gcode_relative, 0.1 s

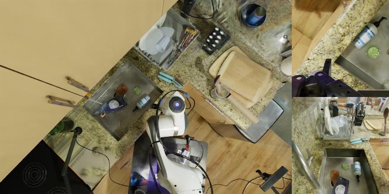R 386 148 450, 3 10 -99, -5 99 10, 88. Camera 299 228 1504, 13 2 -99, 12 -99 -1

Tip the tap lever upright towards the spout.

G91 G1 X25.9 Y25.2 Z-1.5 A1.2 B-3.3 C4.4 S88.4
